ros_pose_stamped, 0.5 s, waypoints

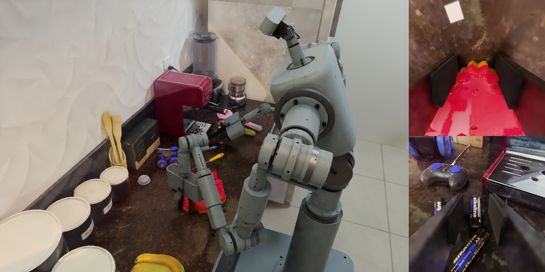R 428 -244 27, 75 40 -53, 47 -88 1, 32. L 360 217 16, 0 0 -100, 96 -29 0, 48. Camera -27 995 948, 31 -77 -56, -93 -37 0
right_pose: {position: {x: 0.4280, y: -0.2440, z: 0.0274}, orientation: {x: -0.848, y: -0.216, z: -0.471, w: 0.113}}
right_gripper: {position: 0.0324}
left_pose: {position: {x: 0.3598, y: 0.2174, z: 0.0156}, orientation: {x: -0.804, y: -0.595, z: 0.001, w: 0.002}}
left_gripper: {position: 0.0481}

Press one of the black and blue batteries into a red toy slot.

right_pose: {position: {x: 0.4281, y: -0.2441, z: 0.0215}, orientation: {x: -0.849, y: -0.214, z: -0.470, w: 0.117}}
right_gripper: {position: 0.0317}
left_pose: {position: {x: 0.3599, y: 0.2172, z: 0.0157}, orientation: {x: -0.805, y: -0.593, z: 0.002, w: 0.001}}
left_gripper: {position: 0.0030}
